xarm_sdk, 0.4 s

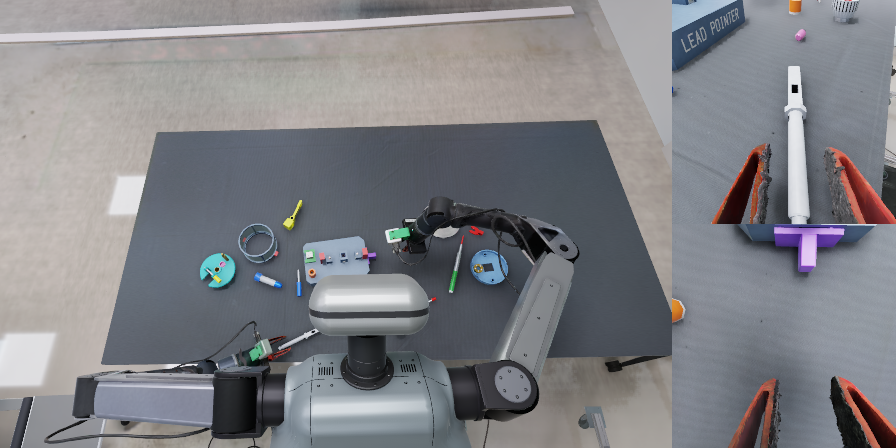R 412 -158 121, -2 26 -97, 99 10 1, 23. L 138 219 34, 36 -87 -33, -92 -39 0, 29. Camera 23 44 1189, 40 1 -92, -3 -100 -2
right.set_servo_cartesian([411.6, -158.3, 120.8, 179.3, -15.1, 96.0])
right.set_gripper_position(217)
left.set_servo_cartesian([137.9, 219.4, 33.8, 179.6, -70.7, -66.8])
left.set_gripper_position(266)

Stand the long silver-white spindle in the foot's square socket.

right.set_servo_cartesian([411.6, -158.2, 120.7, 179.4, -15.2, 95.9])
right.set_gripper_position(219)
left.set_servo_cartesian([143.6, 206.6, 19.3, 179.5, -71.1, -66.7])
left.set_gripper_position(258)
